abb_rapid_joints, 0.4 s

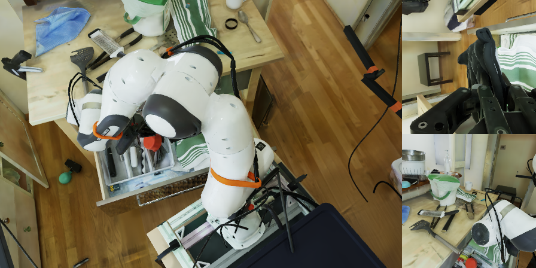R joints 17 16 14 -128 -30 88 69, 333 52 18, -40 -75 -52, 17 50 -85, 18. Camera -179 247 1040, 37 -25 -89, -55 -83 0
MoveAbsJ [16.6,16.2,13.6,-127.9,-29.7,88.1,69.3], vmax, fine, tool0;
g_MoveTo 17.7;

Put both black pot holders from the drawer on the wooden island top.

MoveAbsJ [13.1,4.7,9.3,-131.8,-40.6,83.5,61.0], vmax, fine, tool0;
g_MoveTo 0.0;
